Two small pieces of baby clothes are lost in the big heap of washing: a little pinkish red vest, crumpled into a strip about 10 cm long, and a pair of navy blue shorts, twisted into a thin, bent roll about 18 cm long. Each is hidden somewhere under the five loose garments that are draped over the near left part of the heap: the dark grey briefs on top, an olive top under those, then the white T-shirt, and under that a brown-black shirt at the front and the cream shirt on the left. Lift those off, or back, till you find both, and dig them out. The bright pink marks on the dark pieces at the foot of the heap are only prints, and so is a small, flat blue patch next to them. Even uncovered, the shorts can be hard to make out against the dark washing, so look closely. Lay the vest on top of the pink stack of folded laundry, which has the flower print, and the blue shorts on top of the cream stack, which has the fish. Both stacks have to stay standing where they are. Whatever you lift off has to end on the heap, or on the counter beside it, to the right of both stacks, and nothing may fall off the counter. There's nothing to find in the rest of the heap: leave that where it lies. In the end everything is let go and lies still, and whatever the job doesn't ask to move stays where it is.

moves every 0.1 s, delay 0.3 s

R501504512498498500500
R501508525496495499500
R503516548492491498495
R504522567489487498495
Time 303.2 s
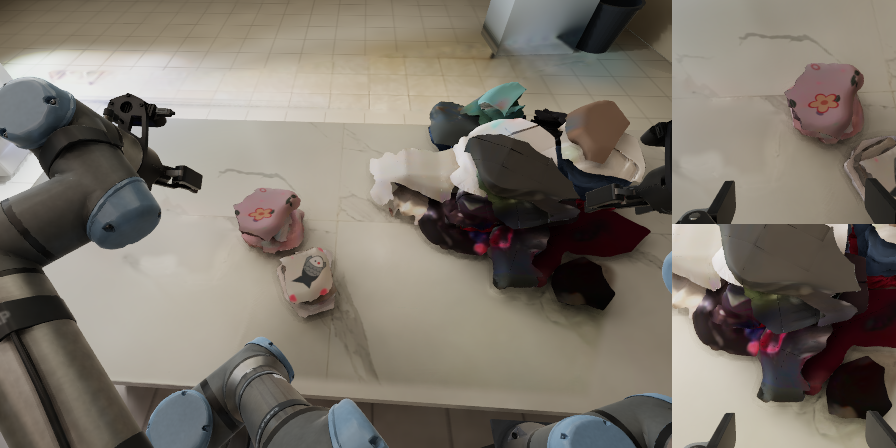C552 R627626357504589546600499492087 L421623370501587549600502493087

R505528583486484497491
R506532594485482497491
R507534600484481497491
R507536603483481497492
R508536604483481497492
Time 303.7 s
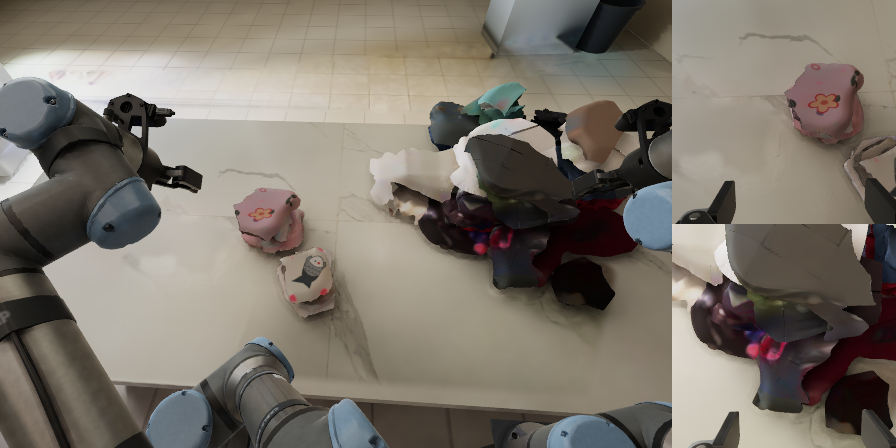C552 R628631372502593538600497503082 L421623370501587549600502493087

R508537604482481497492
R508537604482480497492
R508538604482480497492
R507540599483480497491
R507543594483480497492
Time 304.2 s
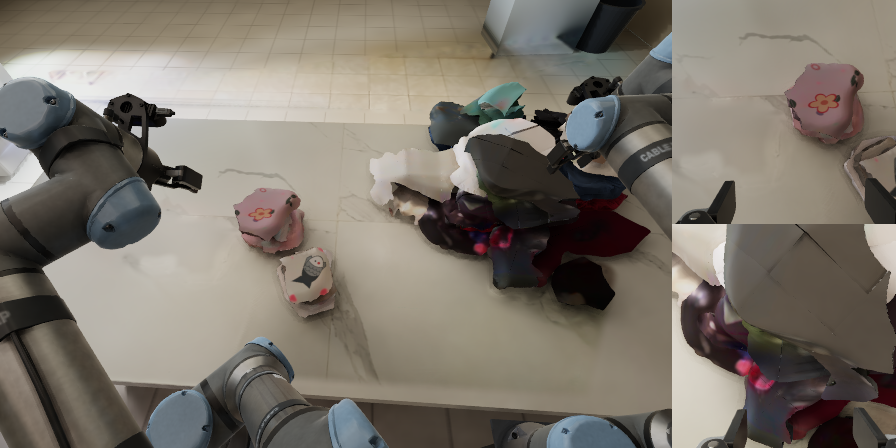C552 R630641402499598521597496523072 L421623370501587549600502493087

R505551574487485498500
R504558555491490498500
R503556534495494499500
R503551520497497499500
R502536511
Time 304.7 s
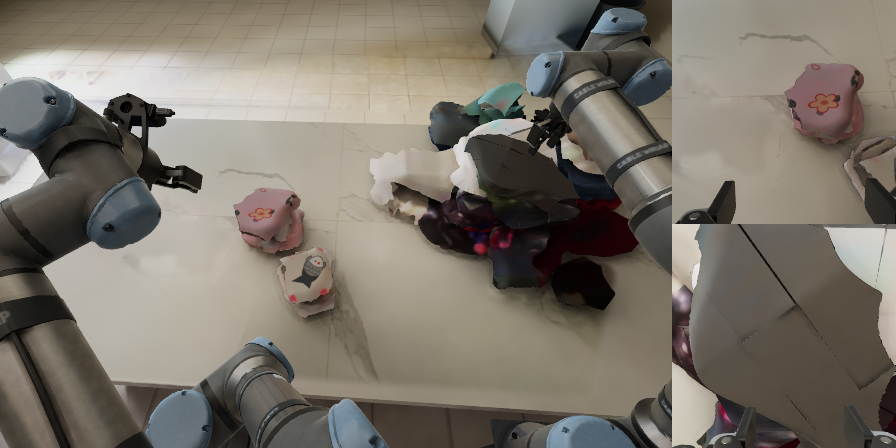C552 R633653431499600503591499542063 L421623370501587549600502493087

R502524505
R501514502
R501507501
R501503500
hold
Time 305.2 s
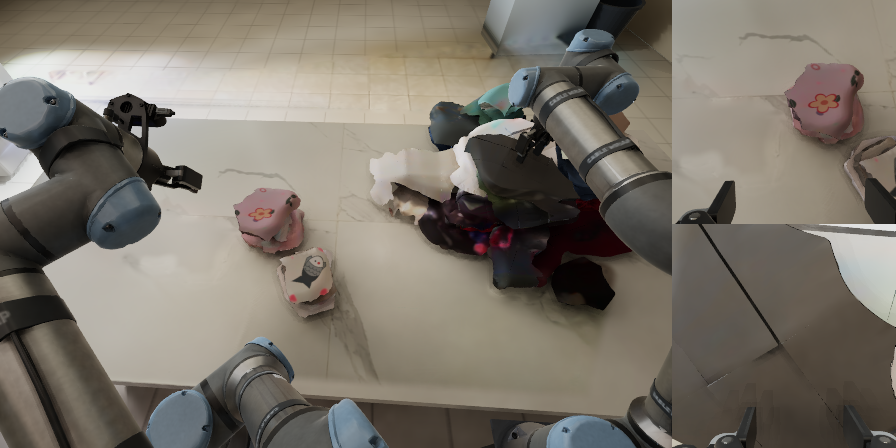C552 R633666437500600500589500546062 L421623370501587549600502493087

hold
R500498500
R500498500
R500498500
R500498500
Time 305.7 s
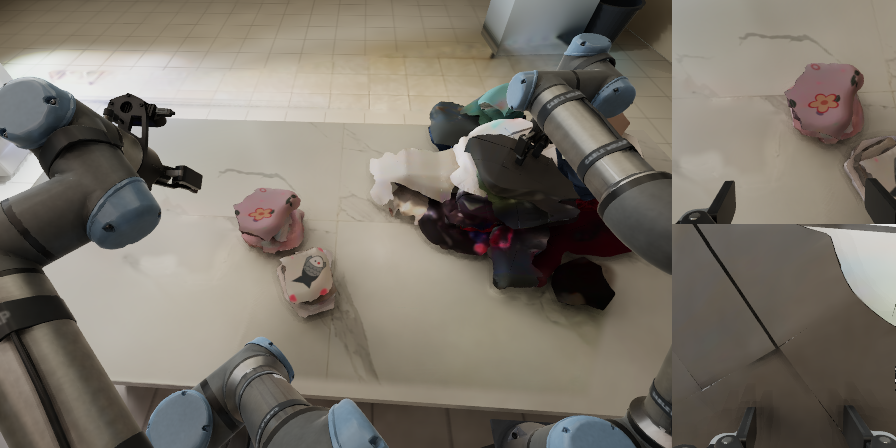C552 R634668437500600499589500546062 L421623370501587549600502493087

R499498500
hold
hold
hold
hold
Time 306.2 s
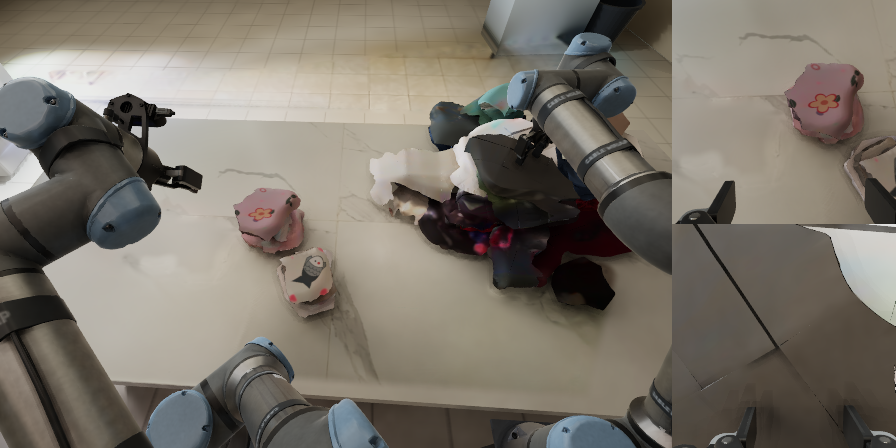C552 R634667437500600499589500546062 L421623370501587549600502493087

hold
hold
hold
hold
hold
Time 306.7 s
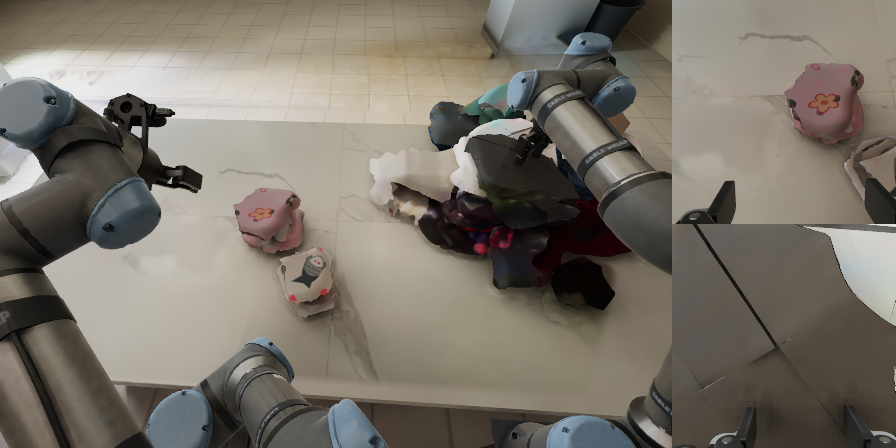C552 R634667437500600499589500546062 L421623370501587549600502493087

hold
hold
hold
hold
hold
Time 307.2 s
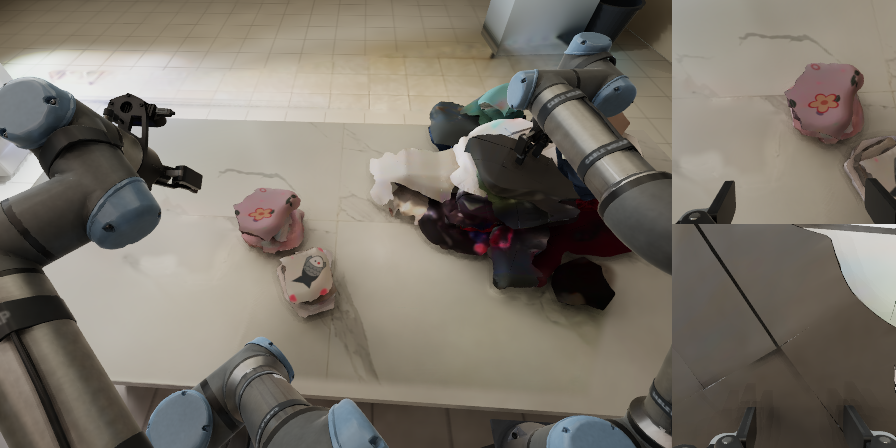C552 R634667437500600499589500546062 L421623370501587549600502493087

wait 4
R500500499
R500501498
R500501497
R499501497
R499501497
R498501497
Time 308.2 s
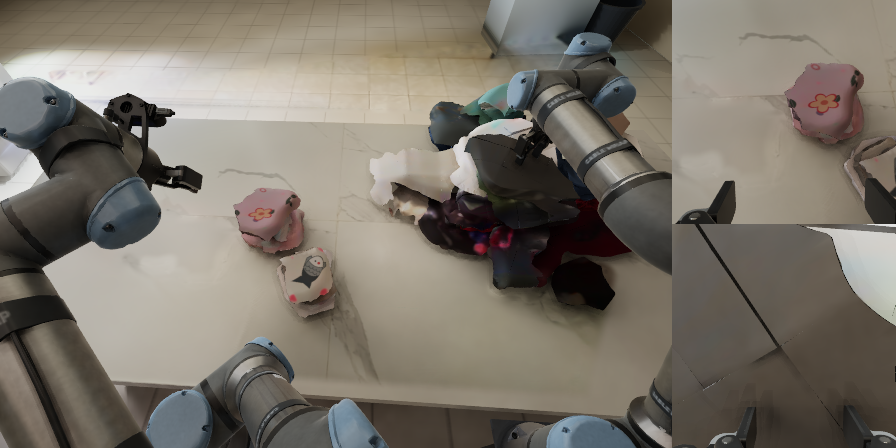C552 R634667437500600499589500546062 L421623370501587549600502493087

R498501497
R498501496
R498500496
R498500496
R498500496
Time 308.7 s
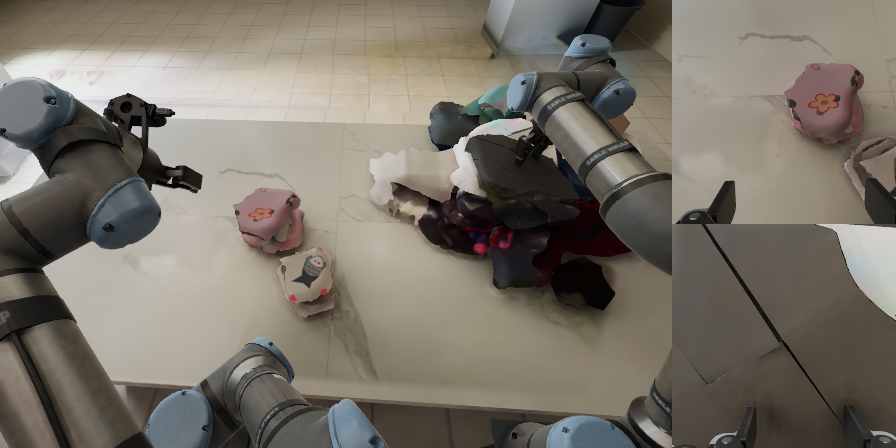C552 R633668436500600499589500546062 L421623370501587549600502493087

R498501497
R498501497
R498501497
R499501498
R499502499
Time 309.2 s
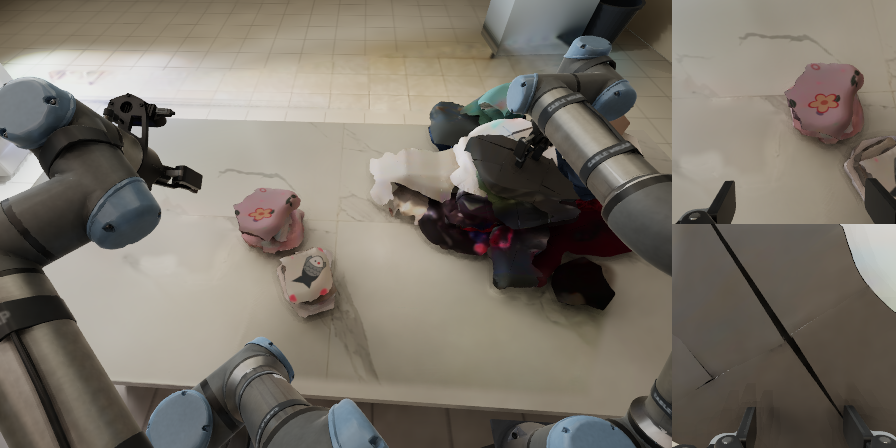C552 R633668435500600499589500546062 L421623370501587549600502493087

R499503499
R499503500
R499504500
R500504500
R500505500
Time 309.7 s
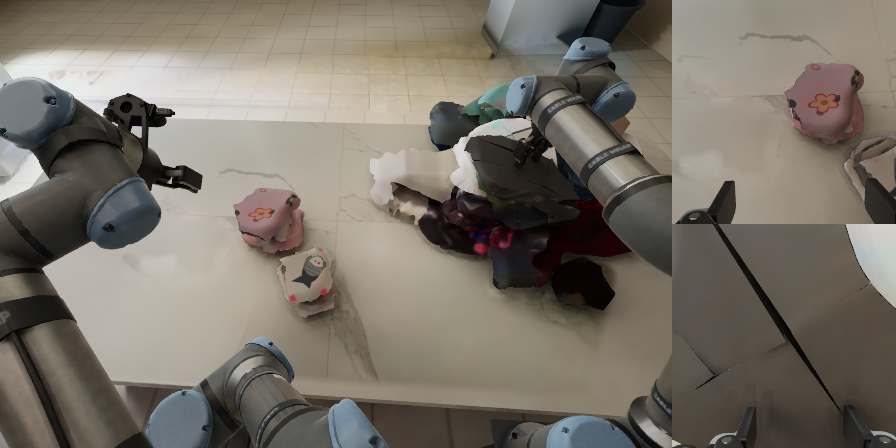C552 R633668435500600499589500546062 L421623370501587549600502493087

R500505500
R500505500
R500505500
R500500500
hold
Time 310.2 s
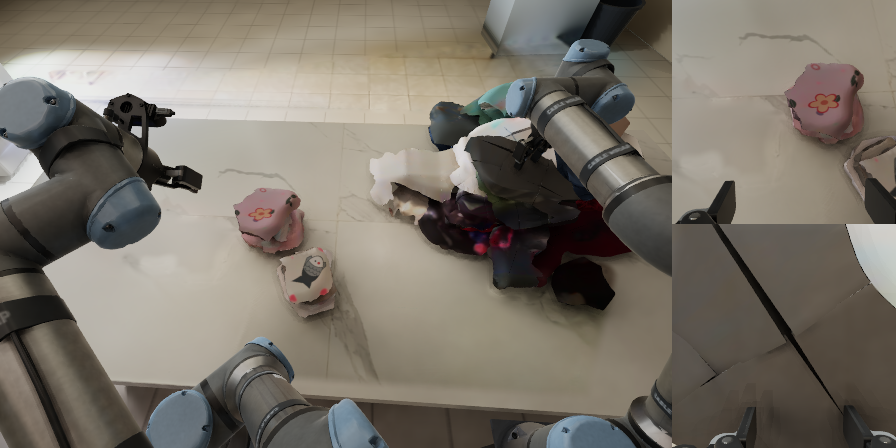C552 R633669435500600500589500546062 L421623370501587549600502493087

hold
hold
R500500500500500500460
R500501500500500500460
R500502500500500500460
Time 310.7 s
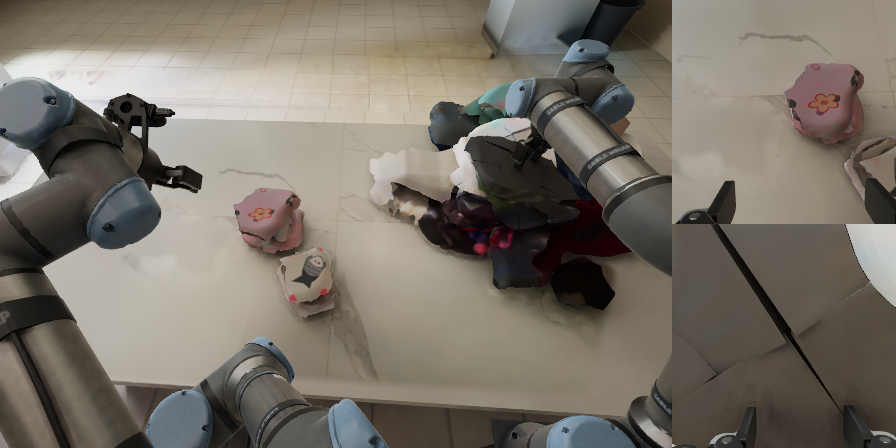C552 R633669435500600500589500546062 L421623370501587549600502493087

hold
R500502500500500500460
R500502500500500500466
R500502500500500500477
R500502500500500500477
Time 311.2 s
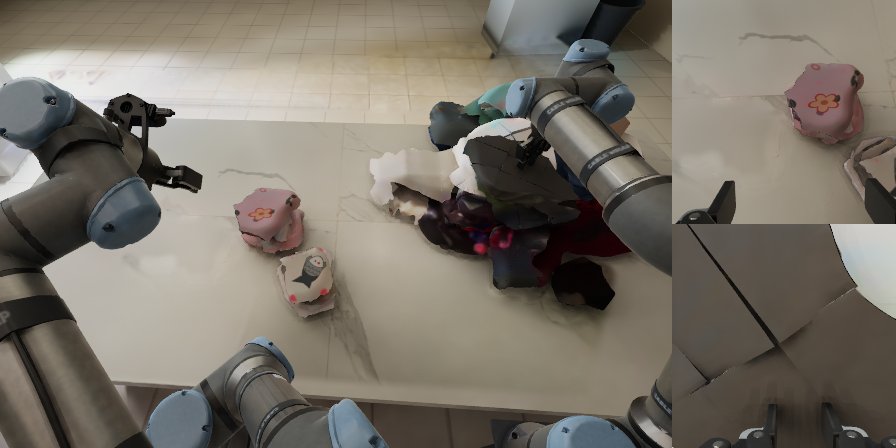C552 R633669435500600500589500546028 L421623370501587549600502493087

R500497500500500500489
R500493500500500500491
R500475500500500500491
R500457500500500500491
R500436500
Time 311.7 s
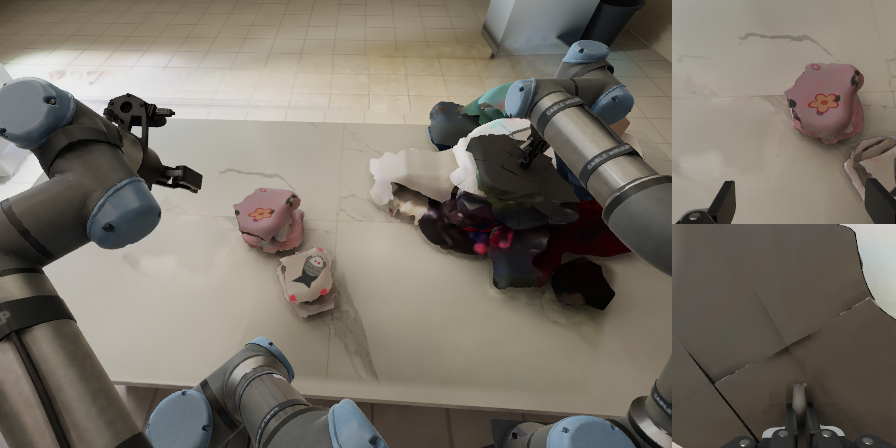C552 R632670435500600500589500546009 L421623370501587549600502493087

R500419500
R500431500
R500449499
R500470499
R500485499
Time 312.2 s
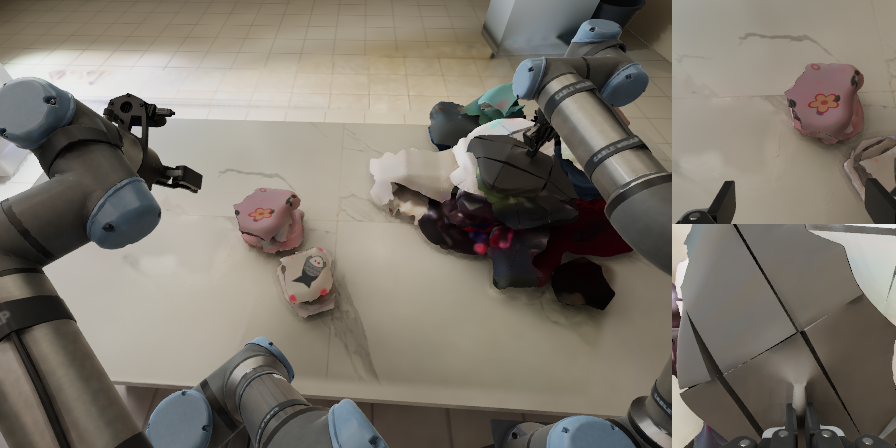C552 R632657435500600499589500546009 L421623370501587549600502493087

R500492500
R500496500
R500497500
hold
hold
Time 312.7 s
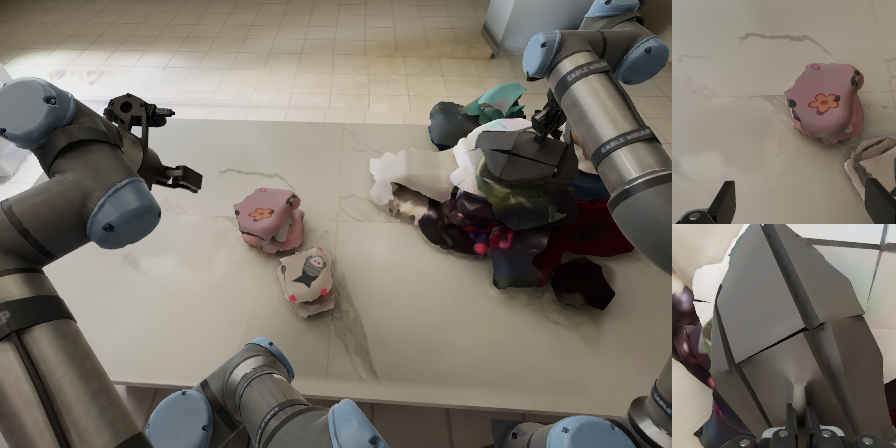C552 R632647435500600500589500546009 L421623370501587549600502493087

hold
R503491499500506500491
R506480498500512500491
R512462496500523500491
R519446493500532500491
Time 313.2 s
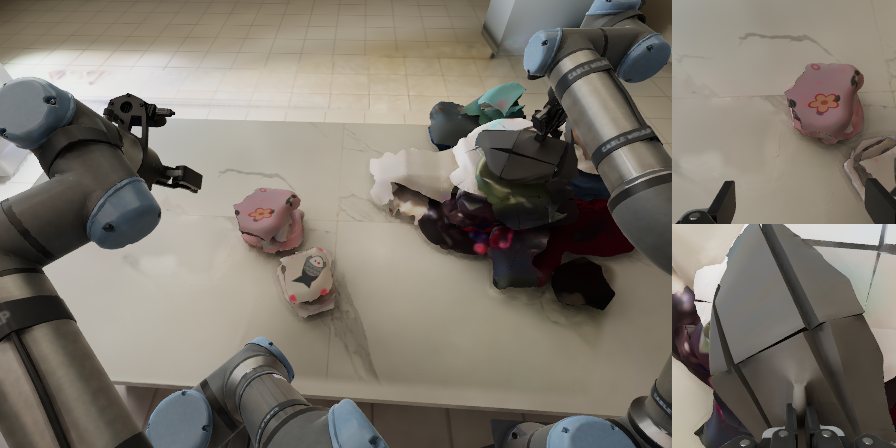C552 R632646435500600500589500546009 L421623370501587549600502493087

R537442486500535500491
R554442480500536500491
R574455472500527500491
R588468467500519500491
R597482463500511500491
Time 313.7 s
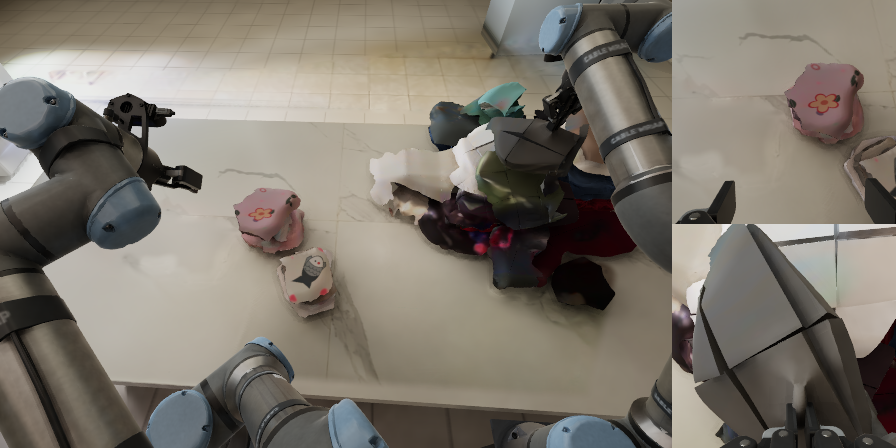C552 R637635433500600500597500523009 L421623370501587549600502493087

R602492460500505500491
R604503458
R604511456
R601525456
R598534455
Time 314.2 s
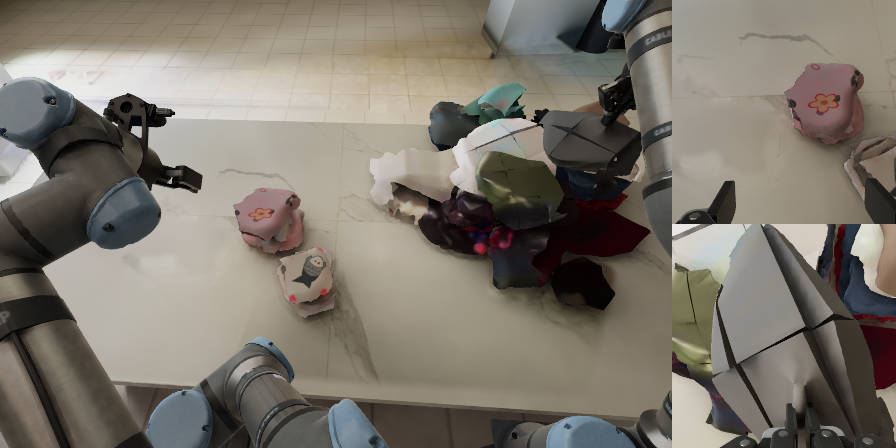C552 R663626423500600499600500504009 L421623370501587549600502493087

R592546455
R588555455
R583564456
R579569456
R577572456
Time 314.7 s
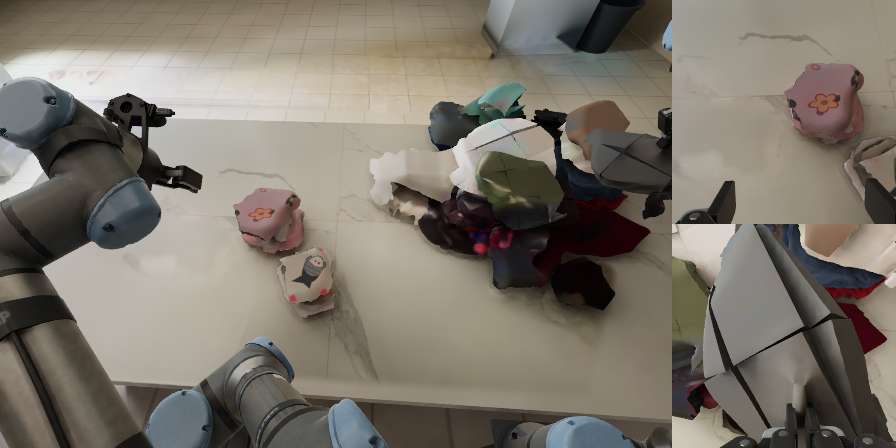C552 R692635410500600499600500504009 L421623370501587549600502493087

R575574456
R575575456
R575578457
R571575459
R568572460
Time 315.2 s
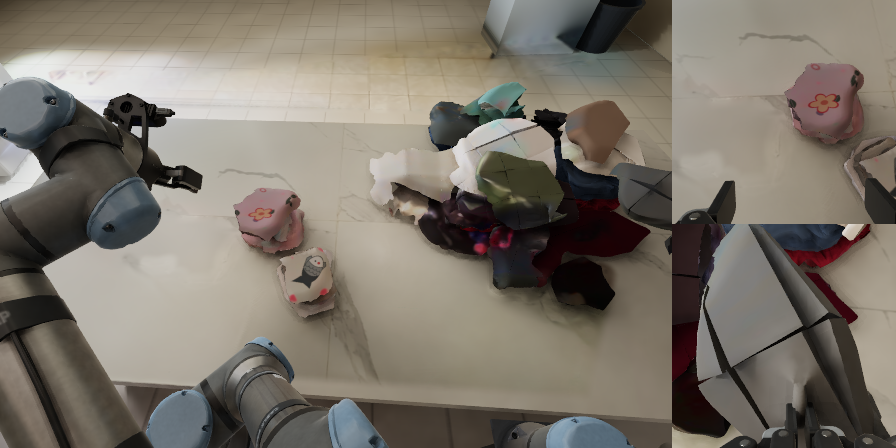C552 R716655397500600500600500504009 L421623370501587549600502493087

R560563465
R554556468
R548549471
R545545473
R539539477
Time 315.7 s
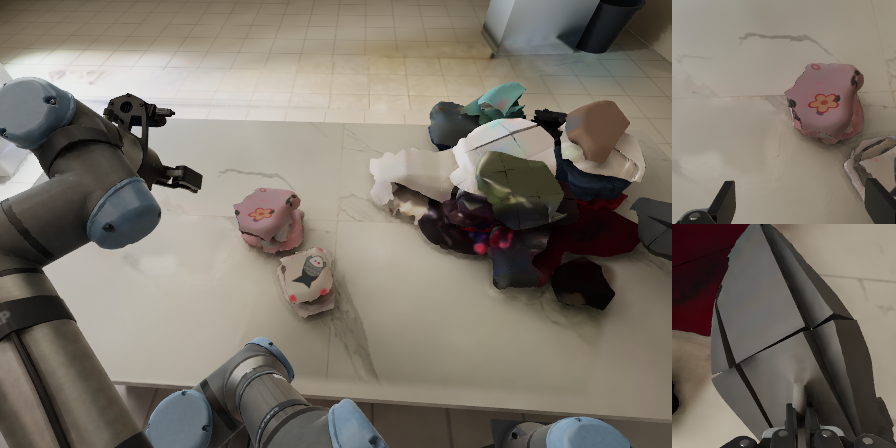C552 R736676385500600500600500504009 L421623370501587549600502493087

R534534480
R524524485500500500540
R516515490500500500540
R509508494500500500540
R505505497500500500540
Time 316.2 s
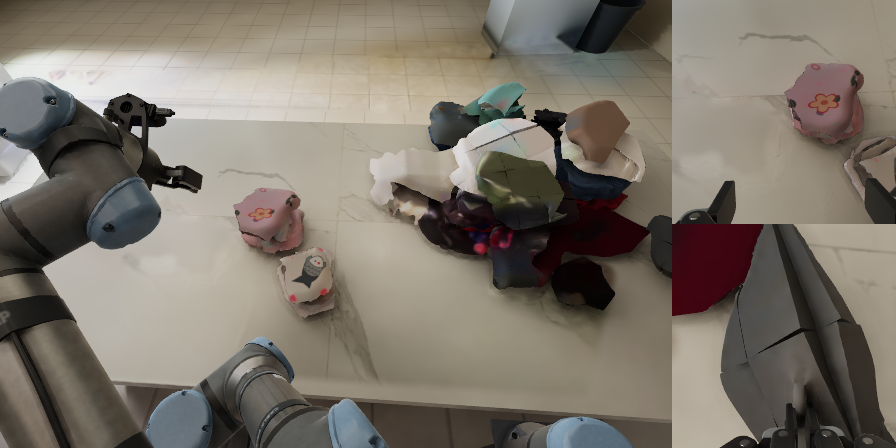C552 R749689377500600500600500504009 L421623370501587549600502493087

R502502498500501500540
R502501499500501500530
R501501499500500500517
R501500499500500500516
R500500500500500500507
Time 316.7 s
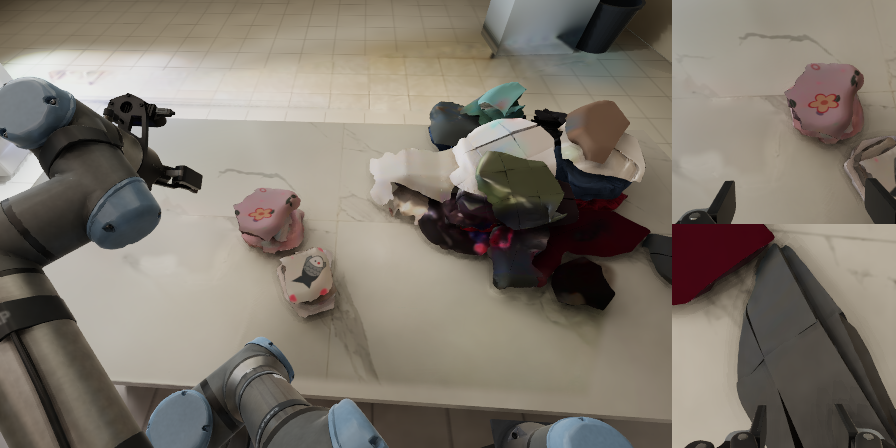C552 R752692375500600500600500504049 L421623370501587549600502493087

hold
hold
hold
hold
R499486500
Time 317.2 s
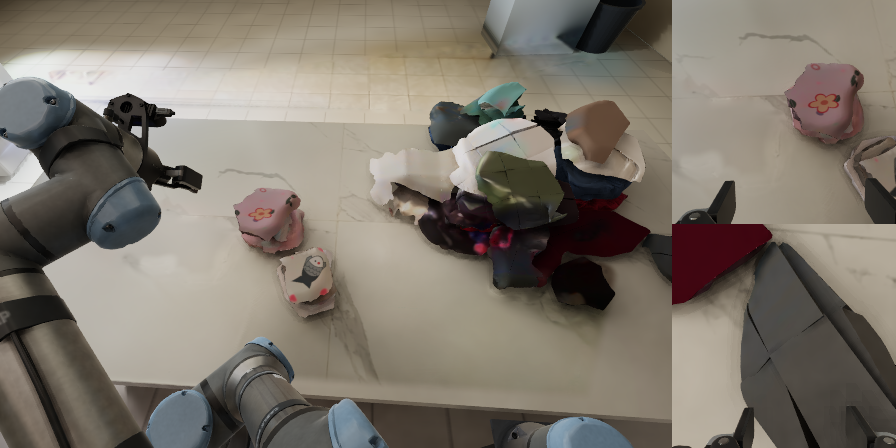C552 R752692375500600500600500504065 L421623370501587549600502493087

R500472500
R488450503500497500500
R477431507501494500500
R452432515501486500500
R431439521501478500500
R413451526500472500500
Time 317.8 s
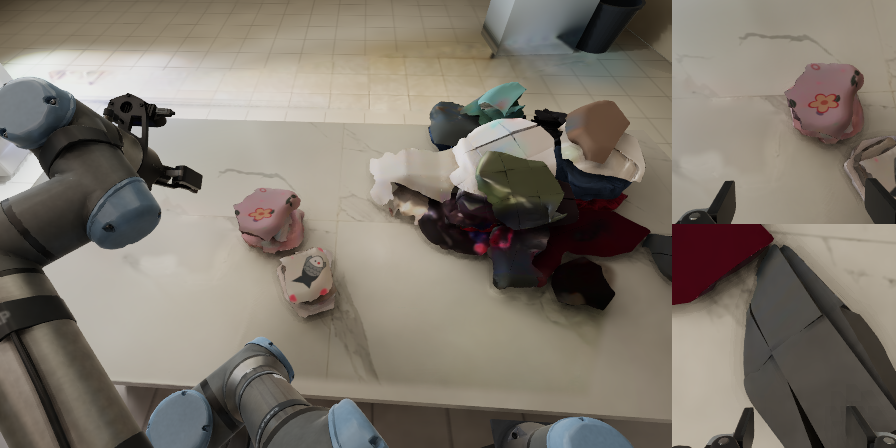C552 R751687375500600499600500504065 L421623370501587549600502493087

R402460528500468500500
R396466529500467500500
R394469530500466500500
R392471530500466500500
R392472531500465500500
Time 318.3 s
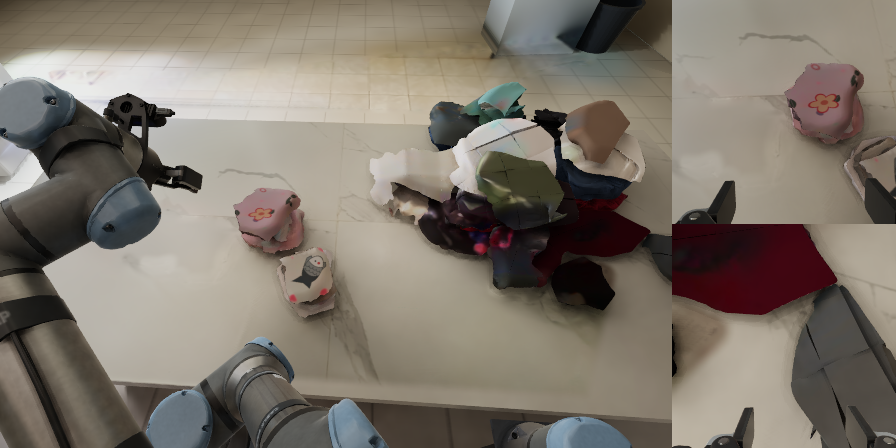C552 R731670382500600500597500526065 L421623370501587549600502493087

R392476534500466500500
R392479536501467499500
R393485540502475498500
R394490543504483496500
R396496548505490495500
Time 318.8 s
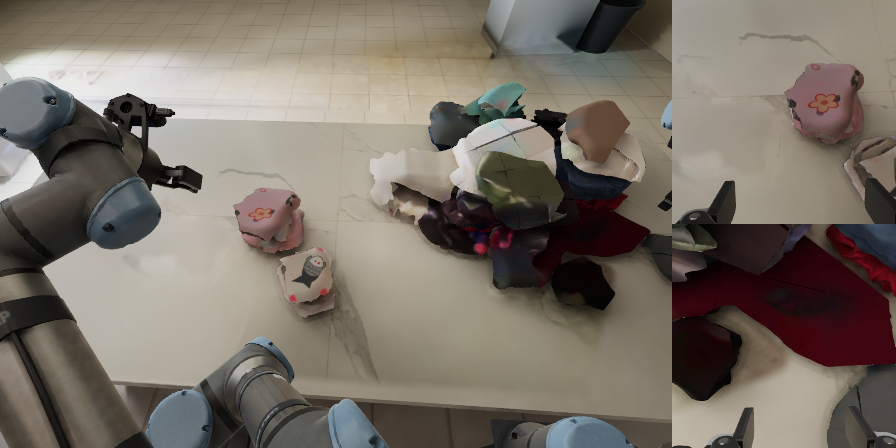C552 R700661393500600500581500558065 L421623370501587549600502493087

R398501551506495494500
R399505554507498494500
R400507556507499493500
R402511555508500493500
R405515554508500493500
